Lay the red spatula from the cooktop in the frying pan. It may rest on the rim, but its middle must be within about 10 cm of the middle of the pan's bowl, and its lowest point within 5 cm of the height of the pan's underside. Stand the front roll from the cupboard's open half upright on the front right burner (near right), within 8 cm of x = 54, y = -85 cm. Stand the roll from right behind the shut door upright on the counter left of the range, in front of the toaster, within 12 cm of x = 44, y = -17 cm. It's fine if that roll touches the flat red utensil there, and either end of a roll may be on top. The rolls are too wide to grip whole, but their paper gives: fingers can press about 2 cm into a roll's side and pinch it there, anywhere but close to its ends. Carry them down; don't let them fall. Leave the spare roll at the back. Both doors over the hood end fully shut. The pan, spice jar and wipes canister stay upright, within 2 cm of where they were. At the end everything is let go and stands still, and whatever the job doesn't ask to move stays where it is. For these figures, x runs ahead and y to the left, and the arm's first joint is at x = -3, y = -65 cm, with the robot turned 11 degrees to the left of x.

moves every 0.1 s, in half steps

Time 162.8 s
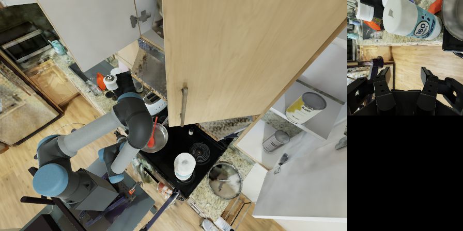C558 R394785379456566561551574457053

R502500514482492493500
R503496526472488487500
R505488542461486481500
R506470560453484473500
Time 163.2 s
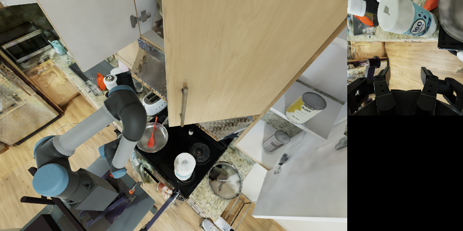C558 R394785380456572554555569453053

R503444580449486462500
R495410600449490452500
R482368620454496443500
R462320635462502435500
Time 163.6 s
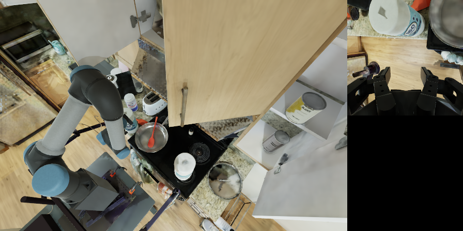C558 R395779390466588534567547443053

R433272644474508427500
R438308614484508441500
R415272609496512440500
R432328574501508458500
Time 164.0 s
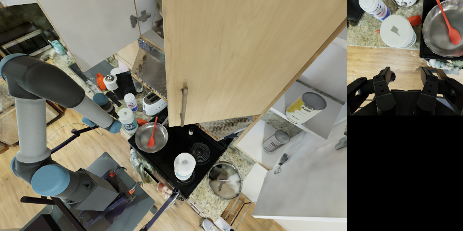C558 R389755405493597523575521437053

R406284571511512454500
R380240562521516453500
R398282547519512461500
R377244534527516461500
